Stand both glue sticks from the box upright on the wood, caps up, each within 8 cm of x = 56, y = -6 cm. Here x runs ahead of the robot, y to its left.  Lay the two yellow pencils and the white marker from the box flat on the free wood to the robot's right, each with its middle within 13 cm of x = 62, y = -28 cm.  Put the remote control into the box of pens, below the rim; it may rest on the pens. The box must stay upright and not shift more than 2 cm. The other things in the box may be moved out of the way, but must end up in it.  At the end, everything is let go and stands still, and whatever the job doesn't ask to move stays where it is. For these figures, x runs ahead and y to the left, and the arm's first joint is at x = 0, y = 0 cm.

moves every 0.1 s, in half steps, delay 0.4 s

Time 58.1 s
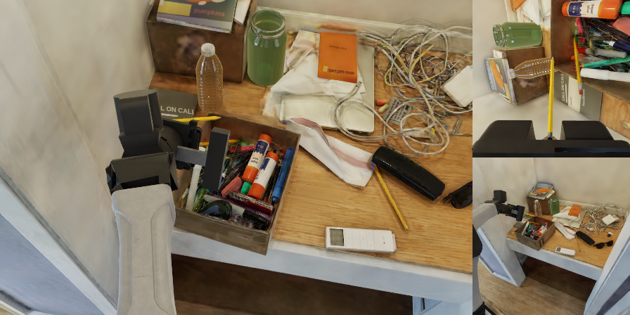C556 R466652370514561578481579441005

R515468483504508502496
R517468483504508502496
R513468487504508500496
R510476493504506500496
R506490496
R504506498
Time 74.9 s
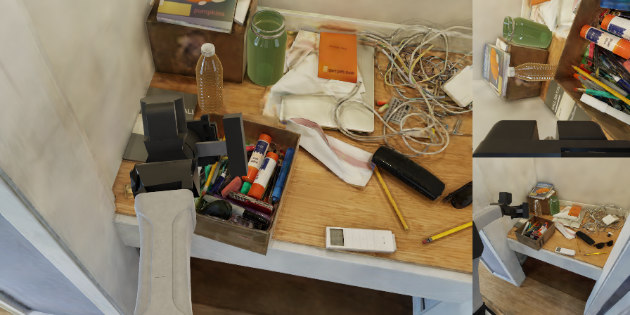C556 R474657368513560579516577439008

R537542482484444437500
R539544484484444437500
R539546484484444441500
R537546484483446445500
R531542488485454455500
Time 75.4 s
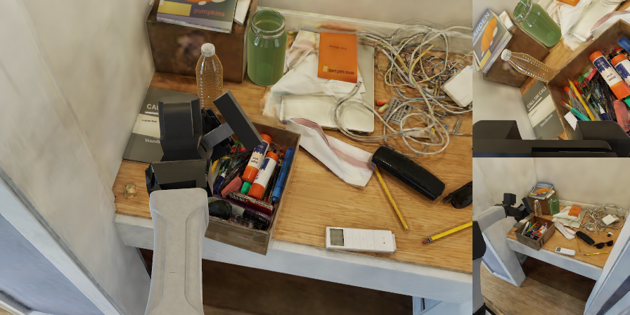C556 R479663366512562578560558445020

R525536489488462463500
R519528491490472473500
R512522493493478480500
R510520495493484486500
R510518495495488490500
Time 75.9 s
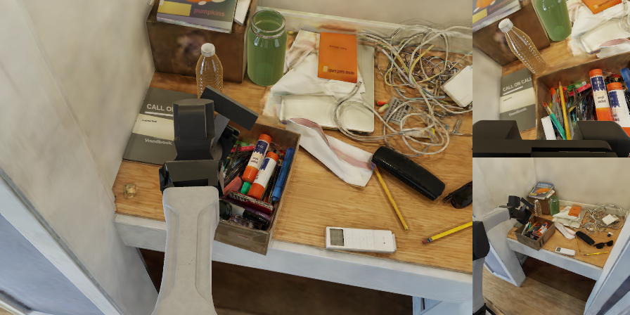C556 R485671364509566575588530463020

R508514496494492494500
R506510496496494498500
R506506496
R506504496
R508504496
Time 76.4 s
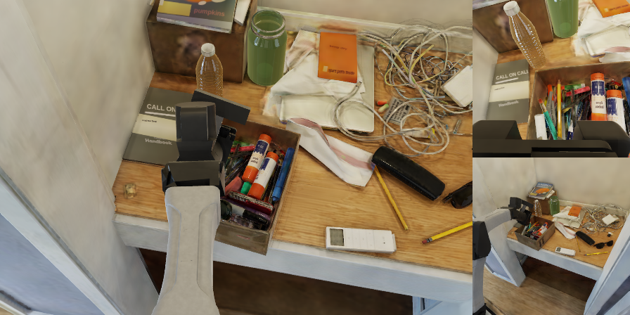C556 R487675363508567574594519472020

R506504496
R504504498
hold
hold
hold
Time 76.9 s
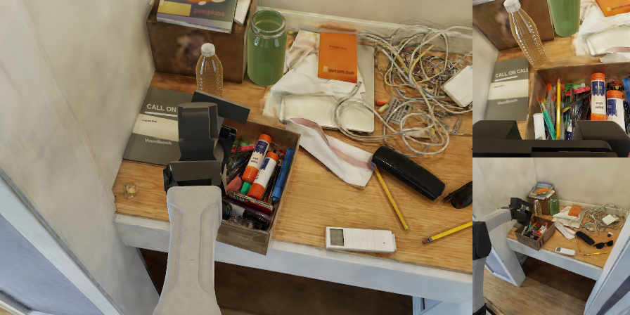C556 R487675363507568573595518474020

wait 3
R498514496498500500500
R497530490494502502500
R497542486492502504500
R495552482490502503500
R497552482490502503500
R497552482490502503500
R497546484492504504500
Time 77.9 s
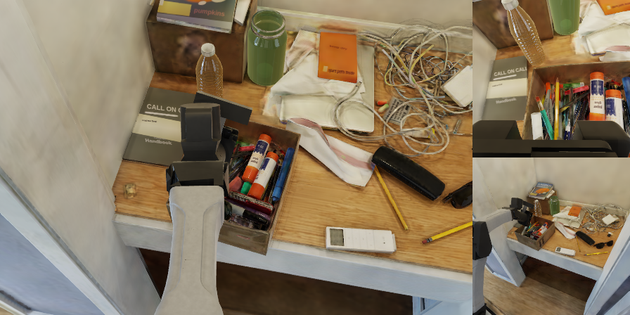C556 R488676363506569572595518474020

R497540484494504504500
R497538484494504506500
R497536486496504506500
R497530490498504506500
R496530492498504506500
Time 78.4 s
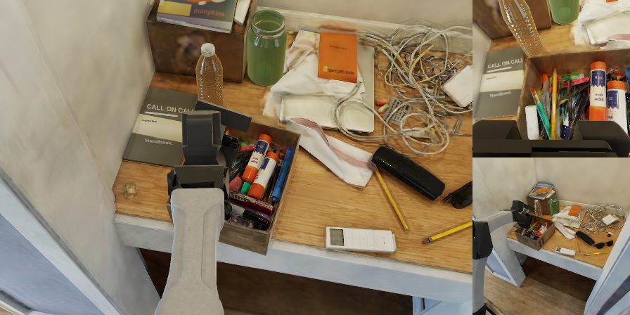C556 R487681361506572569595517474020

R496528494498504506500
R498524496500506504500
R498522496500506504500
R498520496500506504500
R498518498502506504500
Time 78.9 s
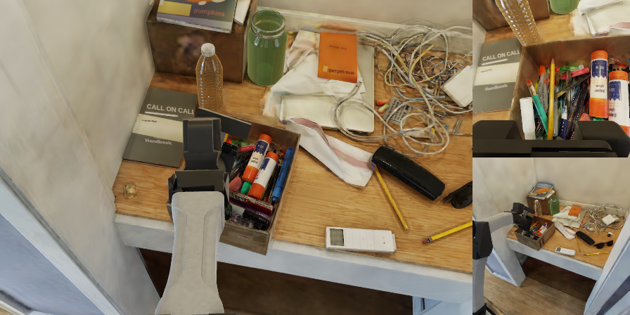C556 R487685358505574567595517473020

R498518498
R498518498
R500512498
hold
hold
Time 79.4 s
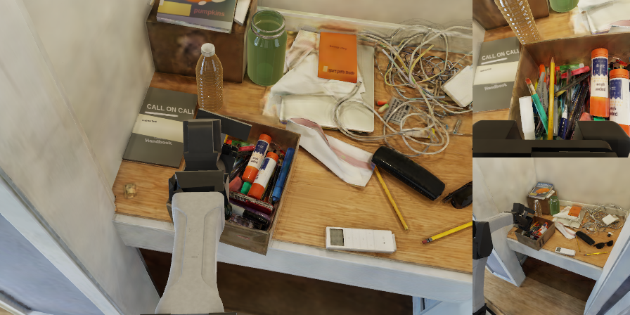C556 R487686358505575566595518473020

hold
R500500496
R500500494
R500500494
R500500494
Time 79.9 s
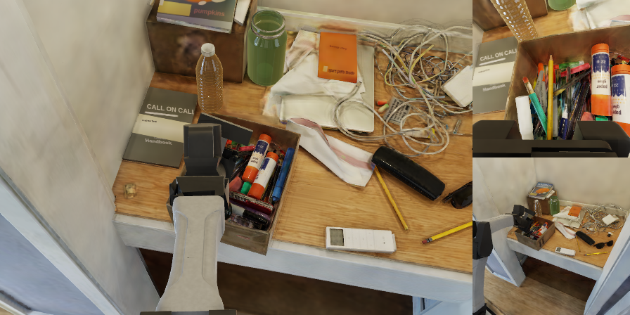C556 R487688358505574567594520471020

R500500494
R500500494
R500500494
R500500494496498500480
R500500494498498500480
R498500496498498500493
R496500496
R496500496
R496500496
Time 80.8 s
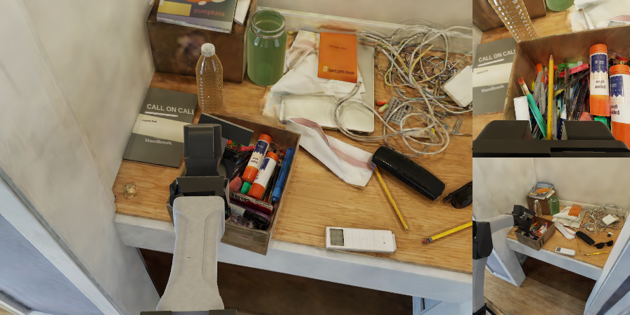C556 R487688358506574567594519470006

R498500496
R498500496
R498500496
R498500496
R498500496
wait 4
R500478500502500500496
R500454502508500500496
R502424500514500501496
R504392500524502499496
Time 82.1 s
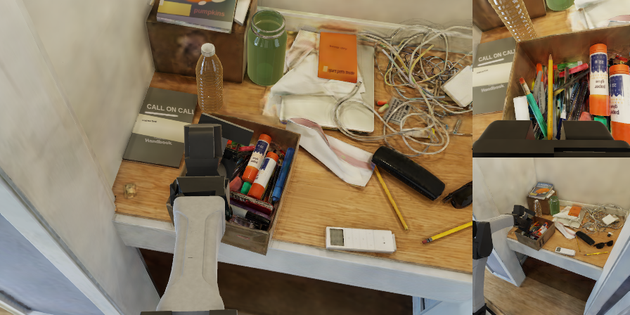C556 R487688358506574567594519471005

R504376508532502498496
R505372516534502498496
R507388524534502498496
R507410524530502498496
R507436524524502497496
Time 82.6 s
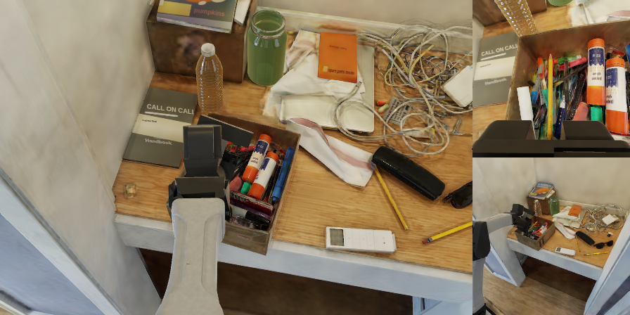C556 R487684354504575565594519471005

R506448528522502497496
R506452532522502497496
R506452532522502497496
R506452532522502497496
R506452532522502497496
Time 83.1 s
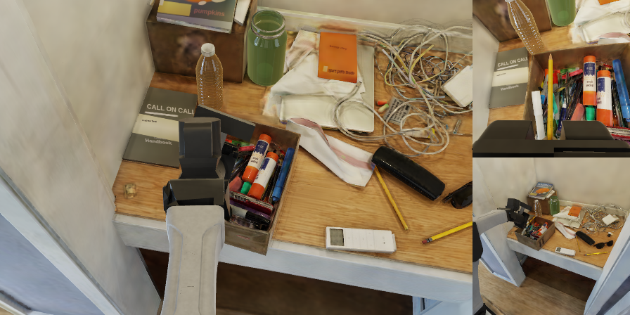C556 R487673352504571571594521473005

R506452532522502497496
R506454530520502499496
R505462524516502499496
R505474518512502499496
R503484512508502498496
R504492508
R504496502
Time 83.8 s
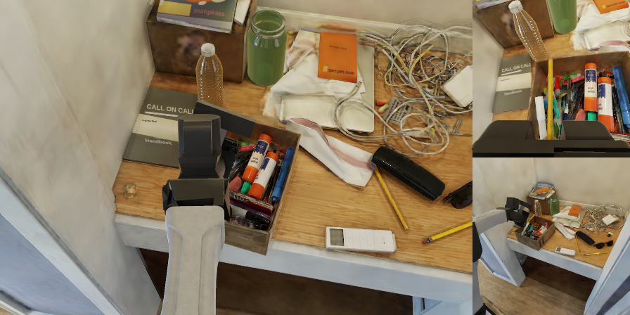C556 R487669354504567574594523474005

R504498500
hold
hold
hold
hold
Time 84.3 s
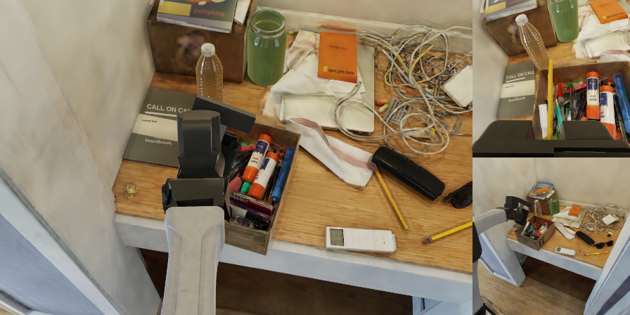C556 R487667356504563577594524475005

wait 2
R536490496498508500496
R575482492498516500496
R623484487494526498496
R654490479492534498496
R664500472488536497496
R656512467484534499496
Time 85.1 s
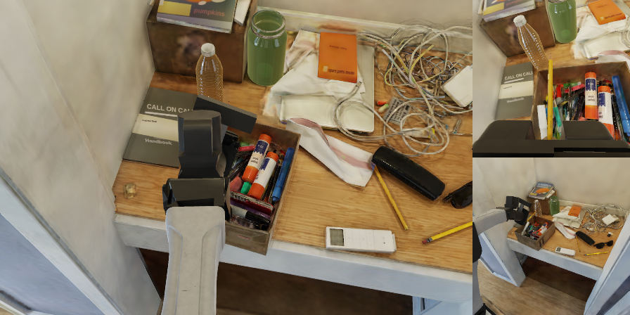C556 R489667356506563577594523474005

R648520465484534501496
R644532467482532503496
R643556462478532505496
R645578461475532509496
R643600456471532510496
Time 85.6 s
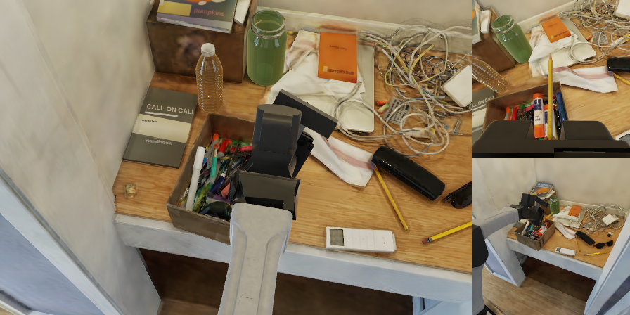C556 R520660354525562574585522453005

R641608452471532512496
R635612452473532514496
R631612450475530515496
R625620447477530517496
R622630443477530519496
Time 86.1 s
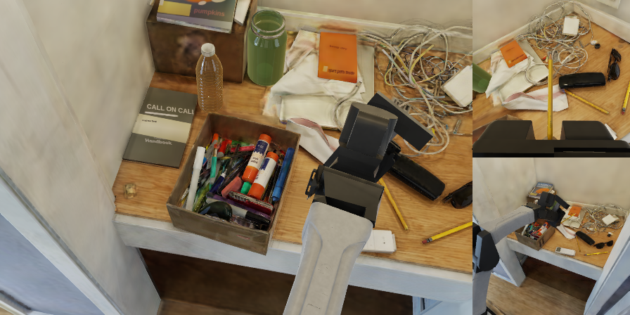C556 R553657348542562566572520434005

R612646439477528521496
R604658436477528523496
R582662439478524525496
R563660446481522523496
R535644458483516521496
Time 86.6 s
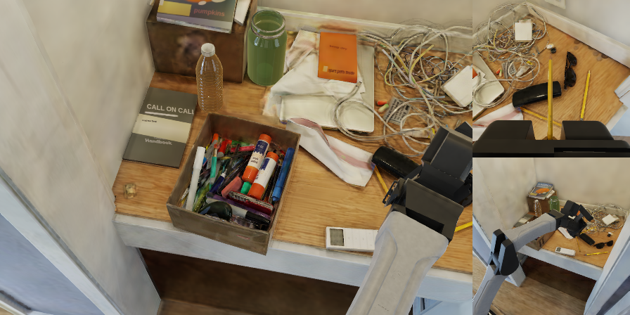C556 R583667339553567552557517420005

R518630471487512519496
R503610484489508515496
R496598492493506514496
R492592500495504512496
R492594500495504512496
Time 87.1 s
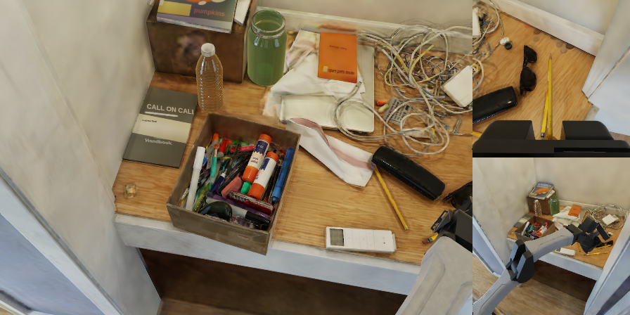C556 R601685328555574539544514411005

R490598495493504514496
R488600493491504513496
R486600493491504513496
R486600493491504515496
R485600491491504515496
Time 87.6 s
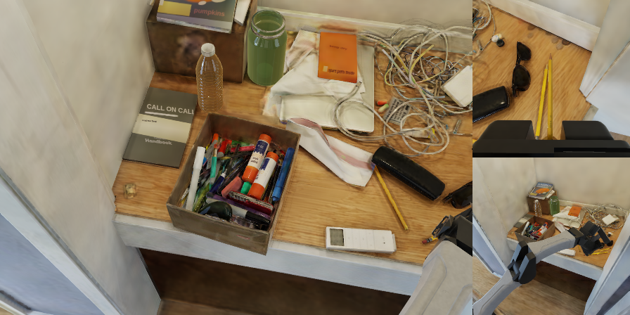C556 R602688327555574538543514411005

R485594491491504515496
R487592491491504513496
R487590491491502513496
R485584491491502513496
R487564491491502511496
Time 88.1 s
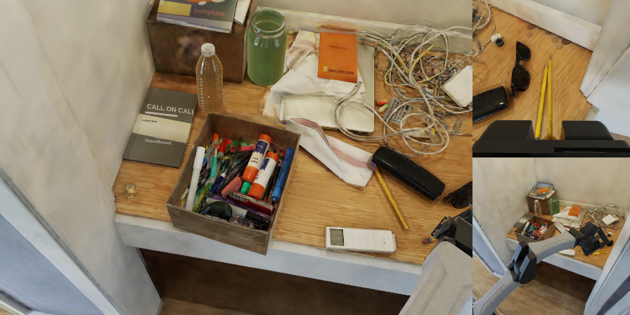C556 R602690328556574538543514411005

R492530498498500506496
hold
R498490502
R498490502
R498490502
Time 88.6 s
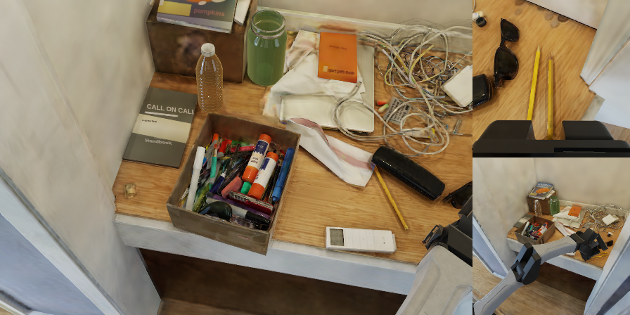C556 R600702326552579534540513409005

R498490502
R498490502
R498490502
R498490502
R498490502
R498490502
R500490502
R500490500500500500515
R500490502500500500515
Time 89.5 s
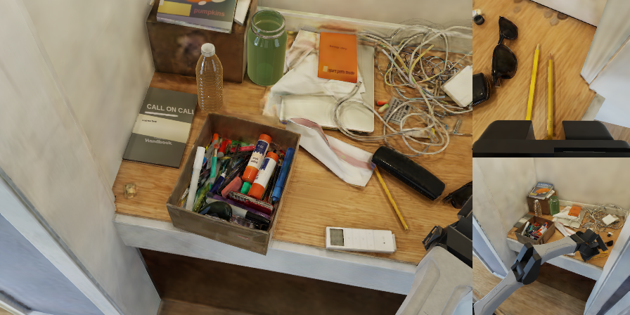C556 R600702326552579534540513409005

R500490502500500500514
R502494492
R505494490
R502494492
R502494492
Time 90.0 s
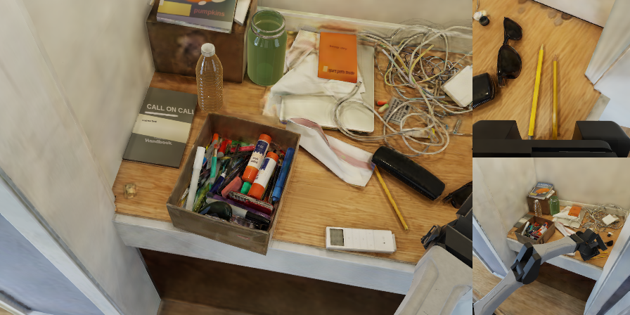C556 R600702328551578536541515410021

R504494494
R508456500504500494500
R511418509511500489500
R483390523511512485500
R454362535511526479500
